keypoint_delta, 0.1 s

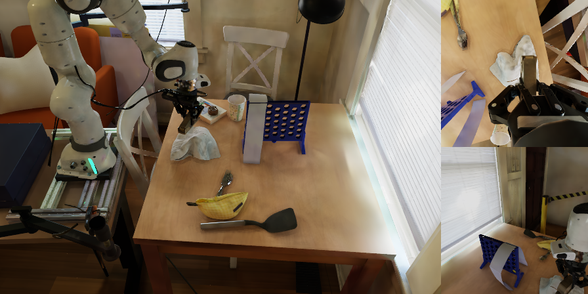R -139 861 1168, -4 100 -2, -91 -2 40, 32. Camera 1009, 0 65 76, 100 0 0

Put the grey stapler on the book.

R518497552476500501513500489
